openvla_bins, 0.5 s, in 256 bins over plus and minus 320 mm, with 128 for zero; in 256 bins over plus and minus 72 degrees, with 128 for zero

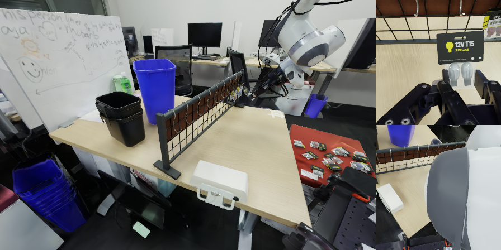R 319 -144 742, -50 45 74, 61 -43 67, 38. Camera 460, -1 -84 -54

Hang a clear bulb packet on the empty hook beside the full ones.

128 128 128 128 129 128 74
